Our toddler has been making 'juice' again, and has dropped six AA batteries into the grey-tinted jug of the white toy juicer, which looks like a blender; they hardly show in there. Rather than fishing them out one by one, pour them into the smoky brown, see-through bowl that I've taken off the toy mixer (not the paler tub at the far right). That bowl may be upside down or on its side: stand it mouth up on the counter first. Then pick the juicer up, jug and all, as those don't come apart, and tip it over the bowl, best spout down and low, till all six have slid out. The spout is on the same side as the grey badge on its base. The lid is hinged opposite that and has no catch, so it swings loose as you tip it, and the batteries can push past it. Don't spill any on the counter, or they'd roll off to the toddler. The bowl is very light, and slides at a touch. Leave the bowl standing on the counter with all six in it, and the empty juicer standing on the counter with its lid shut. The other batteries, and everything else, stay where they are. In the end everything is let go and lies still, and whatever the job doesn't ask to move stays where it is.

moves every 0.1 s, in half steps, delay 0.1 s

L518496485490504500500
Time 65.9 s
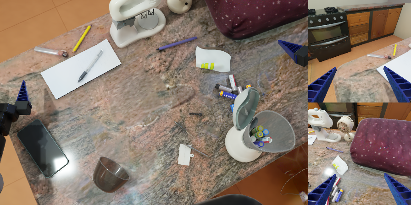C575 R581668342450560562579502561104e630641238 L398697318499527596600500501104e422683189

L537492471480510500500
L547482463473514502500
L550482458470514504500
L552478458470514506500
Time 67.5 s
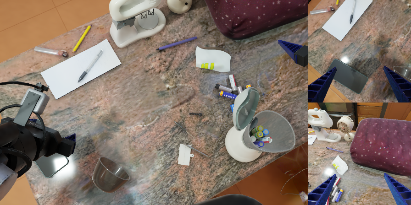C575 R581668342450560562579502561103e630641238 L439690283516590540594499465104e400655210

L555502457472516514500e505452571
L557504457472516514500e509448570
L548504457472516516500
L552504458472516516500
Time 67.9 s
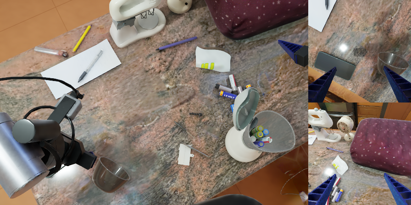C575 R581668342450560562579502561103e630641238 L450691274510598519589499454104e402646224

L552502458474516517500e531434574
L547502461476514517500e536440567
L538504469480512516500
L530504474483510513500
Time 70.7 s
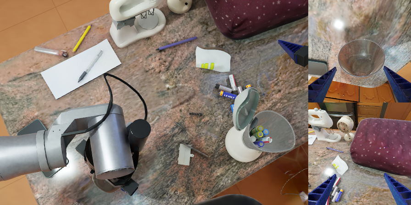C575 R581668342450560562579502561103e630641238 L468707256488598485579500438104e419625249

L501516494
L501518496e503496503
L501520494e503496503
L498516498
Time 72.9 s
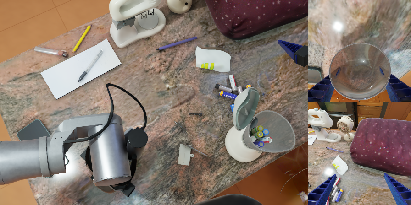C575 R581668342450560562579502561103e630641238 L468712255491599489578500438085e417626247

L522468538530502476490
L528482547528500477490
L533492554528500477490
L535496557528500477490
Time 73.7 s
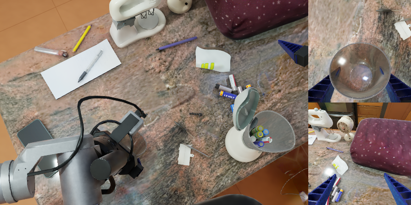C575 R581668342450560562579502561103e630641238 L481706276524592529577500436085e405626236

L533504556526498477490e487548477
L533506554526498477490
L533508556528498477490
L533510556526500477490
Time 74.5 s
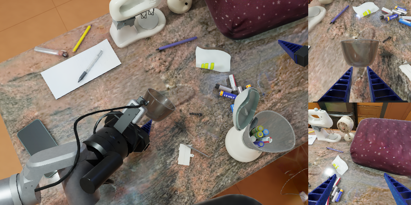C575 R581668342450560562579502561103e630641238 L494707297548565558577500436023e403645228

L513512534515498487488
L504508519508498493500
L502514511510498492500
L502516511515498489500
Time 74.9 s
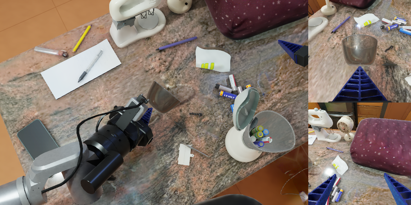C575 R581668342450560562579502561103e630641238 L497708303554553566577501436000e405653224

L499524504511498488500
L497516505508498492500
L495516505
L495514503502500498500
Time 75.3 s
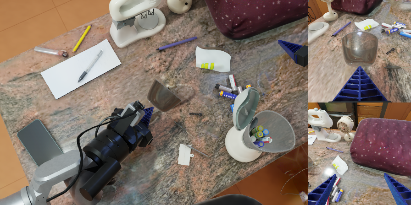C575 R581668342450560562579502561103e630641238 L498711303557546569577500436000e406660219

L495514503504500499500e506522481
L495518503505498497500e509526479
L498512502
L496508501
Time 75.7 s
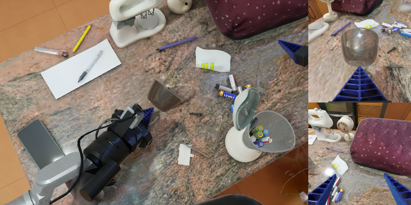C575 R581668342450560562579502561103e630641238 L498714303557543570577500437000e407664216

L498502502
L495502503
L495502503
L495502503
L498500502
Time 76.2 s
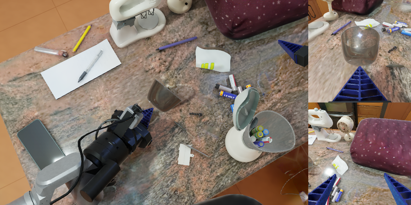C575 R581668342450560562579502561103e630641238 L498714303557543570577500437000e407663216

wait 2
L498500500490500508540
L498500500482500516540
L504494499479504522540
L505496497474504523540
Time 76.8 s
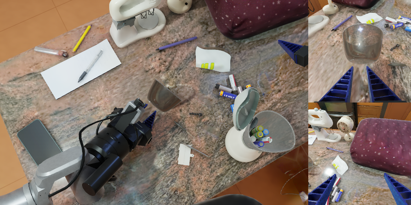C575 R581668342450560562579502561103e630641238 L497715303553553566578499438037e407658223

L500494500474502525540
L502494500474502525540
L504496501472502525529
L501498504472502525515
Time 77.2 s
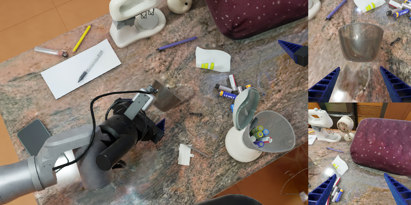C575 R581668342450560562579502561103e630641238 L497715302543574552578499437093e412645238

L506498511474502525505
L510498519474502525500
L517498524474502525500e582480557
L516500528474500525500e593486551
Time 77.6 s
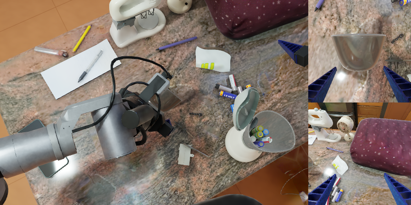C575 R581668342450560562579502561103e630641238 L499715304529589534577499436103e423636251

L512498519485500513500
L508496520489500512500
L509502514482500515500
L517498516482500515500
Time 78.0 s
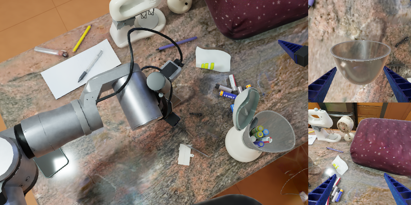C575 R581668342450560562579502561103e630641238 L502715307517597519576499435103e438634258

L503498513492498508500
L504498511494500507500
L506500510490502510500
L512500511487500512500
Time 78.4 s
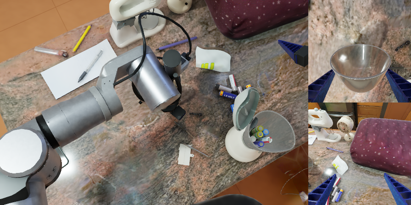C575 R581668342450560562579502561103e630641238 L503715309511598513576500435103e448633261

L509500514487498512500
L506498511490500508500
L503498507
L499498504
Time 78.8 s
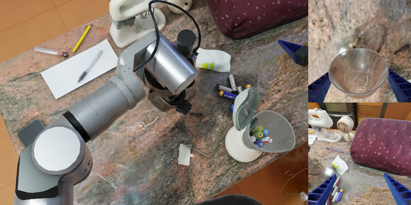C575 R581668342450560562579502561103e630641238 L505715311505600505576500435103e461633262

hold
hold
hold
L500500498500500500475
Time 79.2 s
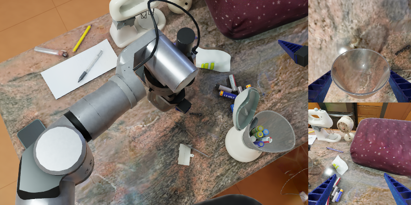C575 R581668342450560562579502561103e630641238 L505715311505600505576500435103e462633262

L500500498500500500475
L500500500500500500485
L498500502500500500491
L498500500500500500491
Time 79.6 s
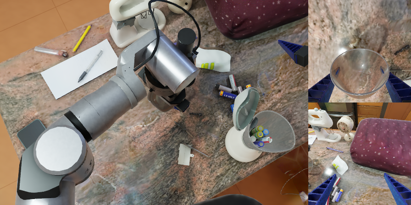C575 R581668342450560562579502561103e630641238 L505715311505600505576500435088e462633262

L500500500500500500491
hold
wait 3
L502480500510500492490
L502460500518500485490
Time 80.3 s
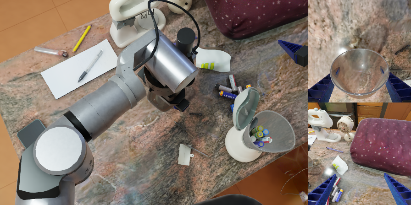C575 R581668342450560562579502561103e630641238 L505714311506600506576500435088e459633261

L497460495525502479490
L500472490528504475490
L494484482528504475490
L496490481528504475490
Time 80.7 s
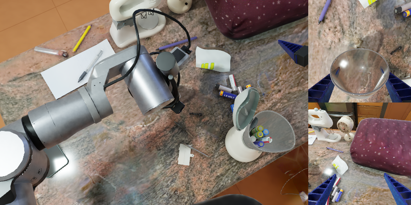C575 R581668342450560562579502561103e630641238 L504707312520595525577500436088e439631259

L494496480528504475490
L492498480526502475490
L491502477526502475490
L492504480526502475490
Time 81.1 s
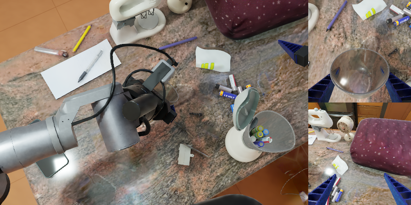C575 R581668342450560562579502561103e630641238 L502705310538580546576501435088e420636248

L492506480526502473490
L492506480526502473490e446568422
L492506482526500475490
L493506484526500473490
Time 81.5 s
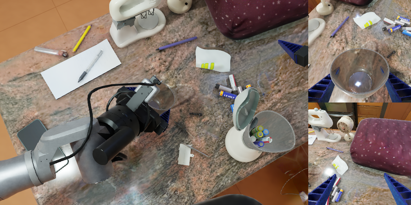C575 R581668342450560562579502561103e630641238 L500705307552560560575501434088e409648233

L491506484526500473490
L487510485526500475490
L489508485526500475490
L486510489524498473490
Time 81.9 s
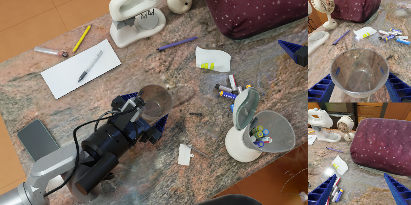C575 R581668342450560562579502561103e630641238 L499705305561539569574501433088e406660219

L491508494514498483490
L490510498
hold
hold
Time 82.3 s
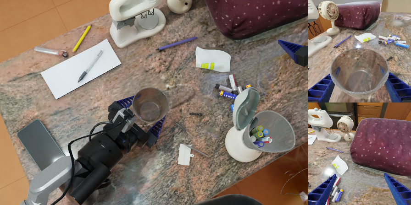C575 R581668342450560562579502561103e630641238 L498707304564527572575500434088e408669208

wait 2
L502512500
L502528500
L498534500
L496530501
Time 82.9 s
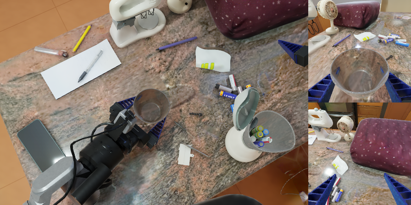C575 R581668342450560562579502561103e630641238 L498710304564526572575500434088e409670207

L498516502498498502517
L498506502498498502517
L502498498500500500512
hold
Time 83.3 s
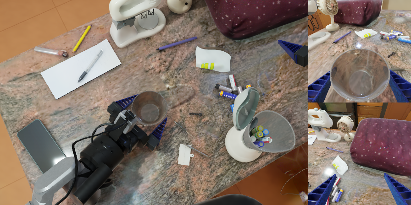C575 R581668342450560562579502561103e630641238 L498712304563527573575500434102e410671206

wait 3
L485488482
L470474467
L462464461
L465456462
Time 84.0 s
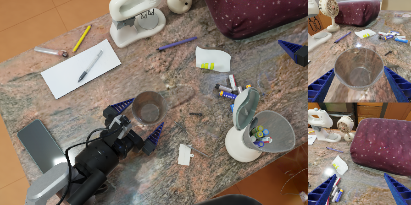C575 R581668342450560562579502561103e630641238 L493708299563527572575500434103e406667202

L476448470
L484440478
L513446478503504497500
L536458475505508495500
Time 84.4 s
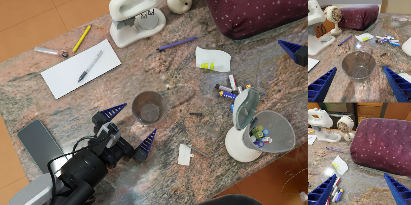C575 R581668342450560562579502561103e630641238 L491699294564527572575500434103e401662198

L553478473505510495500
L562492471505510495500
L564500471503510495500
L563502473503510495500
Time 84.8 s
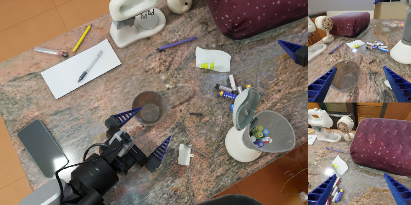C575 R581668342450560562579502561103e630641238 L501694289569521569570500429103e403664198

L563502473503510495500
L563502475503510495500
L561504475503510495500
L561504475503508495500
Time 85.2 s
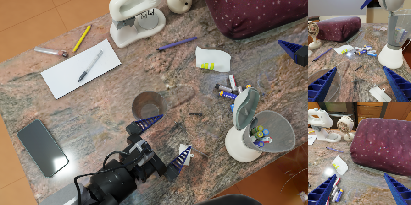C575 R581668342450560562579502561103e630641238 L516693283576515563564500423103e409672200

L563502475503508495500
L563504473503510495500
L561504475503510495500
L561504475503510495500
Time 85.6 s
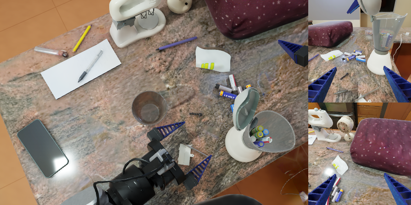C575 R581668342450560562579502561103e630641238 L527693278580511559560500420103e415677201

L557502476503510497500
L547504480503508497500
L538504484503506497500e530520496
L523506491
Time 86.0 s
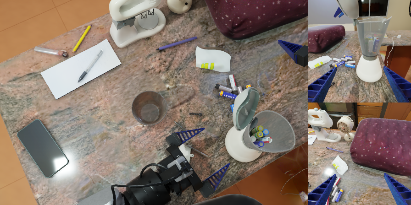C575 R581668342450560562579502561103e630641238 L538693274584506554554500416103e422682202

L516504493
L518504494500502498500
L521504490
L516506493500502500500
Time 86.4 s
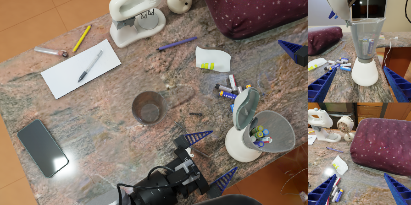C575 R581668342450560562579502561103e630641238 L542693272585505553553500415103e425684201

L514504493500504500500
L513504495
L513502495
L513502495500502498500
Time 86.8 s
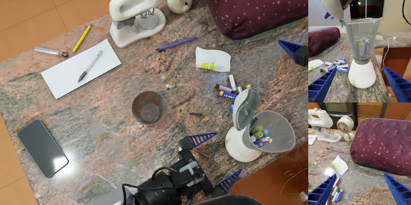C575 R581668342450560562579502561103e630641238 L545693271586504552552500414103e427685202

L507504495
L502506498
L500504498
L500504500
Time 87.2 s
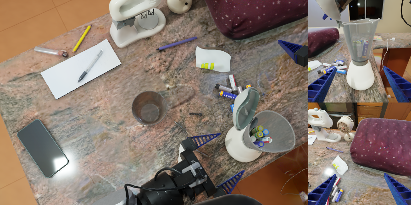C575 R581668342450560562579502561103e630641238 L547693271586503551551500414103e428686202

hold
L500504500
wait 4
L518502510500498500500
L536504520500496500500
L545506526500494500500
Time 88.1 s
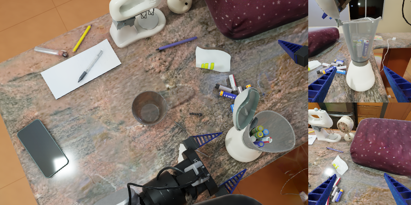C575 R581668342450560562579502561103e630641238 L549693272585503552552499414103e430686203

L544510530500494502500
L526506520
L523504517500496500500
L526506520500494500500
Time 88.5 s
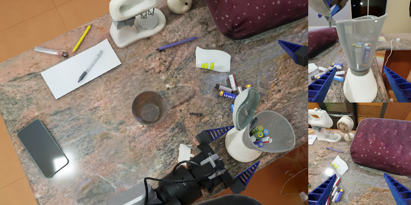C575 R581668342450560562579502561103e630641238 L557694276584503554554500416103e440690205

L526504520
L511506515
L510504512
L512502513502496500500
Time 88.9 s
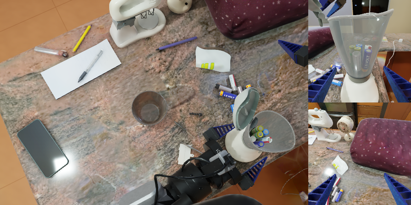C575 R581668342450560562579502561103e630641238 L561695279583504556556499417103e446691206

L513498513
L510502510
L510502512
L510502512500496500500
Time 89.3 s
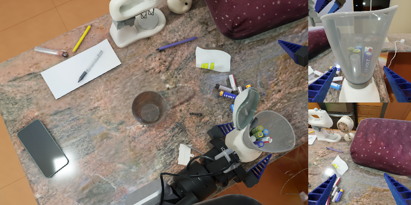C575 R581668342450560562579502561103e630641238 L565696280582503557557500418103e450692206

L510500512
L505502507500498500460
L499502506500498502460
L497500505500500500460
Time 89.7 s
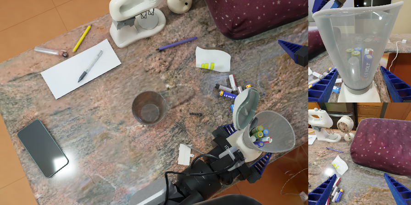C575 R581668342450560562579502561103e630641238 L566696282581503558558500419080e452692206

L497496503500500500460
L497498503500500500460
L498498502500500500460
L498498502500500500460
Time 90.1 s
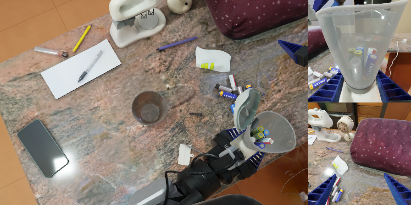C575 R581668342450560562579502561103e630641238 L566696282581504558558500419061e452692207

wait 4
L500472500
L500446500
L498426500
L493428503504502501490
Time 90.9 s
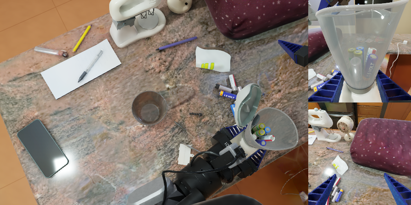C575 R581668342450560562579502561103e630641238 L565690283581505559559500419061e450691210

L475442513508500508490
L458452523510500512490
L446472531511500517490
L444478533513500517490
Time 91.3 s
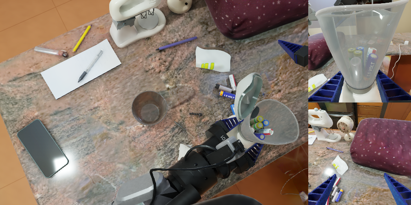C575 R581668342450560562579502561103e630641238 L559680286581508559558507419061e443687218

L441484534511500517490
L441482534511500517490
L441482534513500517490
L441484534513500517490
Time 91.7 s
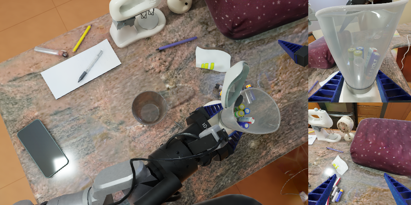C575 R581668342450560562579502561103e630641238 L546678293579514559557519420061e431678226

L441484534511500517490
L441482534511502517490
L441482534513502517490
L441484536513500517490
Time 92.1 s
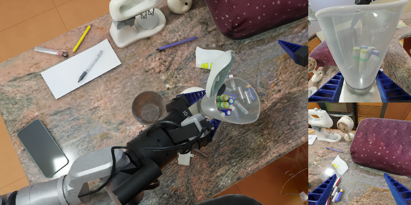C575 R581668342450560562579502561103e630641238 L533675300577520560552533421061e419665231

L443484535511500517490
L441484536512500519490
L439488536512500519490
L439494536510500519490
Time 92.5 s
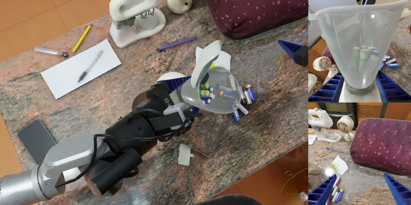C575 R581668342450560562579502561103e630641238 L522673306575524561548544424061e411654233

L437500533510498519490
L434504530512498521490e472458486
L433514524512500521490
L434516522512500521490
